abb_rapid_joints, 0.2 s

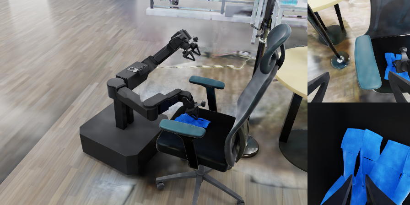R joints -92 17 91 -94 -93 -64 59, 653 -19 43, 47 11 -87, 22 -98 0, 21. L joints 138 -46 -92 120 86 77 -87, 506 223 362, 80 5 -59, 7 -100 1, 99. Torso joints 300. Base. Camera 1233 -1456 1208, -45 69 -56, 84 54 0
T_ROB_R: MoveAbsJ [-92.0,16.8,91.0,-94.2,-93.5,-64.5,59.3], vmax, fine, tool0;
T_ROB_R: g_MoveTo 20.6;
T_ROB_L: MoveAbsJ [138.4,-46.3,-92.3,120.4,85.6,76.8,-87.3], vmax, fine, tool0;
T_ROB_L: g_MoveTo 99.2;
Set_torso [300.0];
Set_base [0.0,0.0,0.0];

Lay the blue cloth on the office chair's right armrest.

T_ROB_R: MoveAbsJ [-96.6,17.1,91.1,-93.7,-94.8,-63.5,63.3], vmax, fine, tool0;
T_ROB_R: g_MoveTo 0.0;
Set_base [0.0,0.0,-0.1];
